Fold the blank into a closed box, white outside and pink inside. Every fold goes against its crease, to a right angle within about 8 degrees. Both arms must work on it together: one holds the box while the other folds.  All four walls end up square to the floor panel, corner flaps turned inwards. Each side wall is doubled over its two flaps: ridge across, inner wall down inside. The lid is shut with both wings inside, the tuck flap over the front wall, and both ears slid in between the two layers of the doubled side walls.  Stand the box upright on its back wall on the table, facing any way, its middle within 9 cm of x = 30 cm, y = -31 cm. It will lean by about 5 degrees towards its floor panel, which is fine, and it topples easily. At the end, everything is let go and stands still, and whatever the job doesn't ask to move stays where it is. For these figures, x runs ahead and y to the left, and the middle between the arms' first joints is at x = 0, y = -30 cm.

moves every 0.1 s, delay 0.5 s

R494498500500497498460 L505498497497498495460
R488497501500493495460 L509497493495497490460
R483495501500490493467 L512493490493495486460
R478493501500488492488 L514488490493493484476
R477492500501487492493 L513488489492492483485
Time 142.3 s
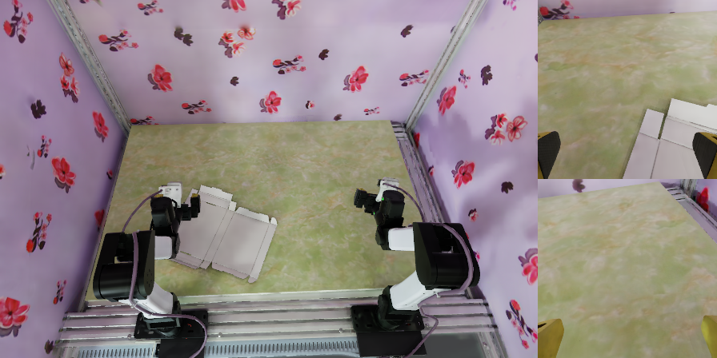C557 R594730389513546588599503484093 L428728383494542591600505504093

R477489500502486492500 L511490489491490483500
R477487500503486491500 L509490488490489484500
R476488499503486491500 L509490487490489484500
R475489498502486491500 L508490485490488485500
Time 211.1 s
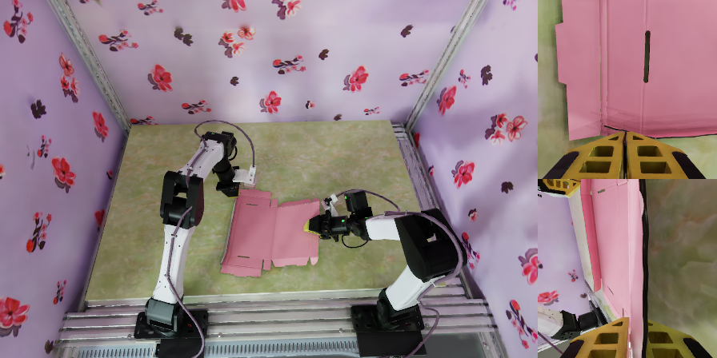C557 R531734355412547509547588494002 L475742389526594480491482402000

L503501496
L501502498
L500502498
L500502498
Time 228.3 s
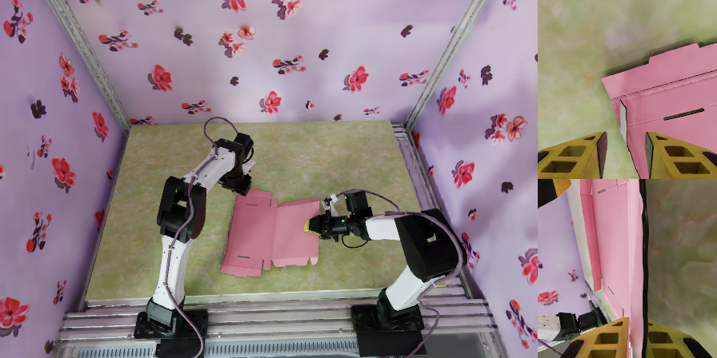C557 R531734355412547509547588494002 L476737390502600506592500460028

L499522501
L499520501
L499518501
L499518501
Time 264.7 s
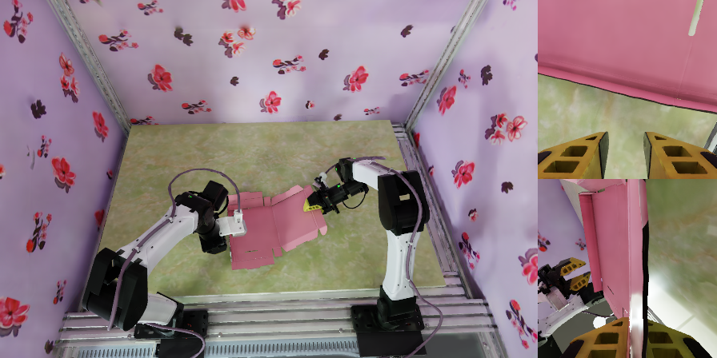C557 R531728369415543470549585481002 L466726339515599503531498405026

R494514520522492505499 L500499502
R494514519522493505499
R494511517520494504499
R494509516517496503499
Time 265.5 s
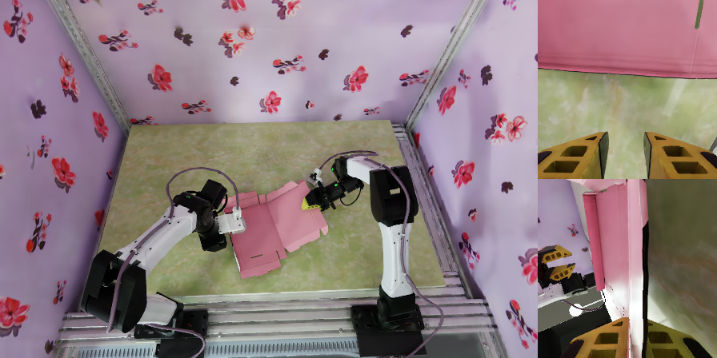C557 R530732372416541466544590501002 L466725340515599506535501406026

R495507515515498502499
R495507515514498501499
R495506514513499501499
R496505513511499501499
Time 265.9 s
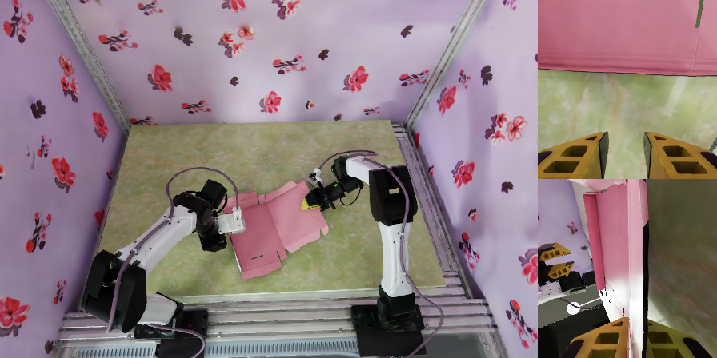C557 R530733372416541466543590502002 L466725340515599506535501406026

R498504512509500501499
R499503510507500501499
R499502508505500501499
R500501505503500501499
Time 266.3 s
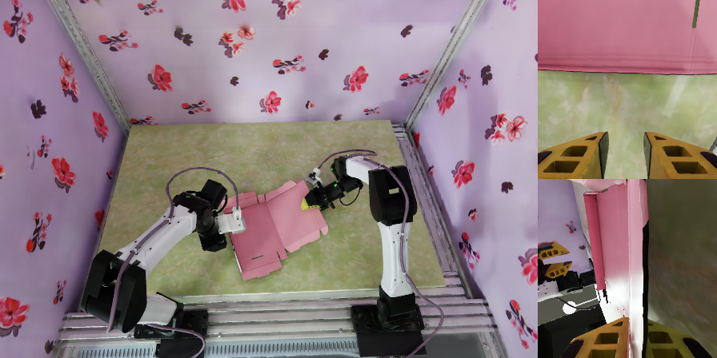C557 R530733373416542466543590507002 L466725340515599506535501406026

R500501502
hold
hold
hold
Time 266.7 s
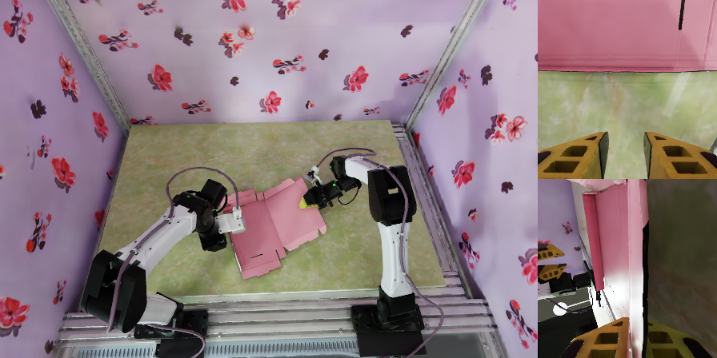C557 R529734375416544469542590514002 L466725340515599507535501406026

hold
hold
hold
L504502497502508501520
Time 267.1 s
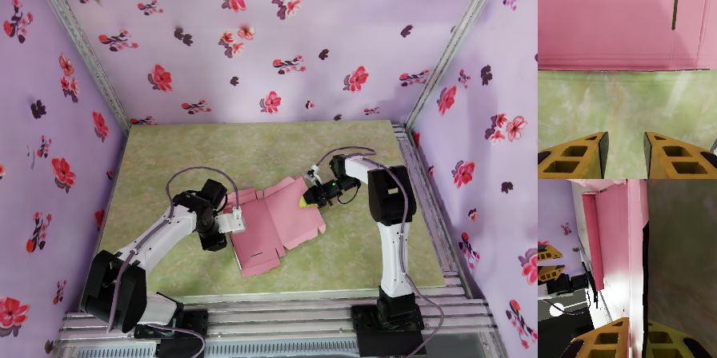C557 R529734376416544469542590515002 L466725341516599507535501406026

L507505494503515502520
L510507491504521504511
L511510488504525505500
L509512486504526506500
L506515485504526507500
L505516485504526507500
L505516485504526507500
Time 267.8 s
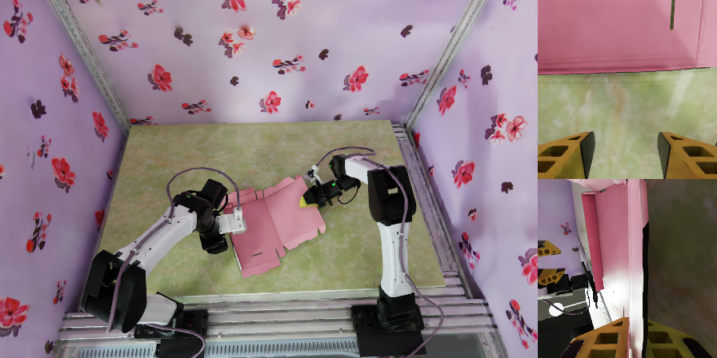C557 R529734376416544469541590515002 L467725340516598507526503404045

L505515486505526507500
L505516485505526507500
L505516485505526507500
L504515486505526507500
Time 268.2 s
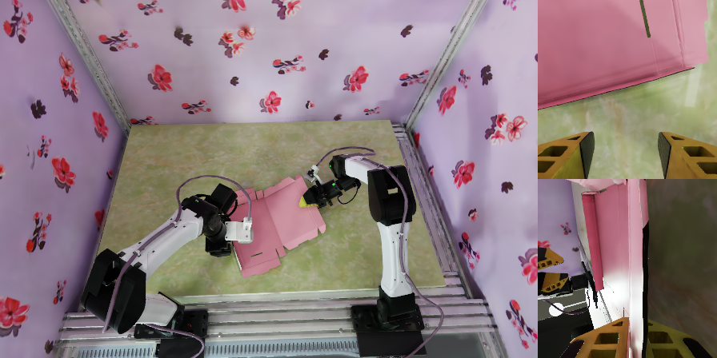C557 R529734376416544469541590515002 L472727338515599508501508400045

L504515487505526507500
L504515487505526507500
L504516486505526508500
L504516485505526508500
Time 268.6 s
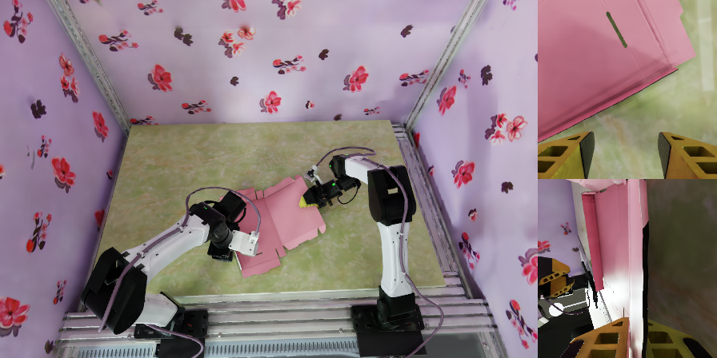C557 R529734376416544469541590515002 L475729335513599509475512404045

L500522489503519507500
L496527492501512506500
L493529494500506505500
L493523495500503505500
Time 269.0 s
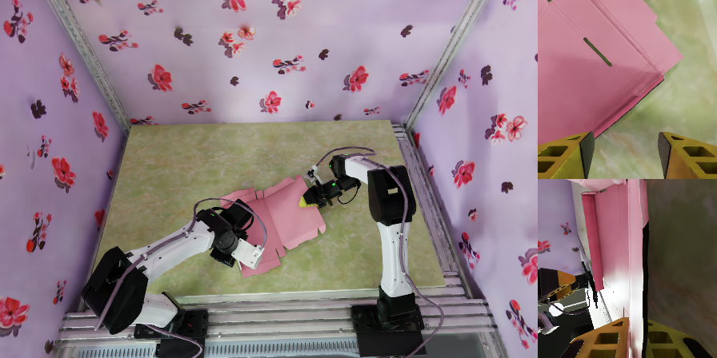C557 R529734376416544469541590515002 L479731333513599511452516414045

L494519496501502504500
L495517496500502503500
L494520494500502504500
L493521493499502504500
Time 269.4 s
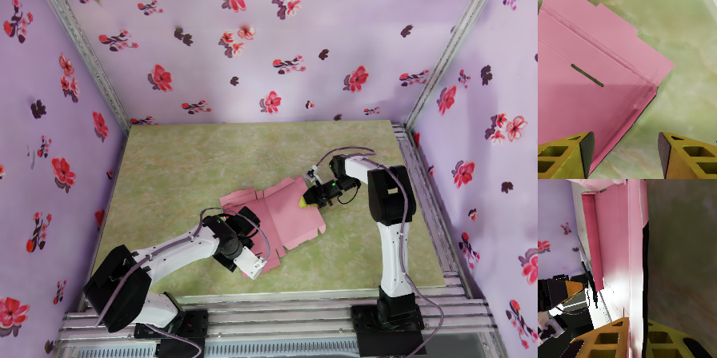C557 R529734376416544469541590515002 L481735331511599512439516422045

L492521492499501504500
L493520492499502504500
L493516493499501504500
L493514493499501504500
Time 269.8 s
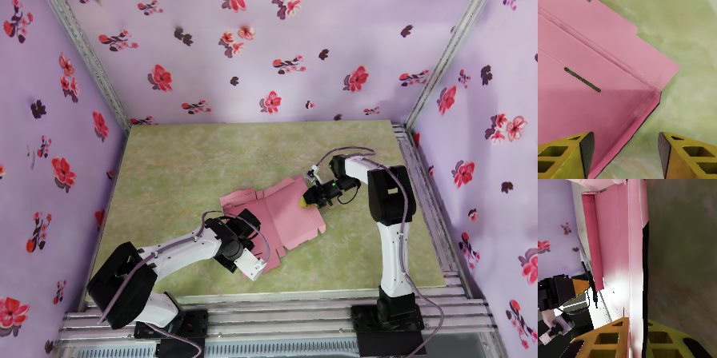C557 R529734376416544469541590515002 L481738332512598513439518423045

L493512492499501504500
L492511491499501504500
L491512491498501505500
L491512490498501505500
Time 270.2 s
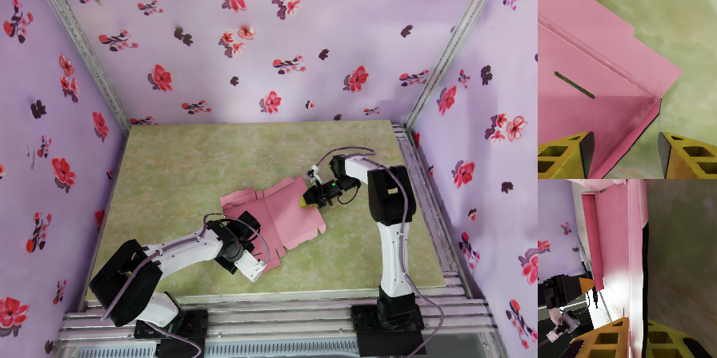C557 R529734376416544469541590515002 L481741332512598513439518423045

L492509492499501504500
L495505495
L498502499
hold
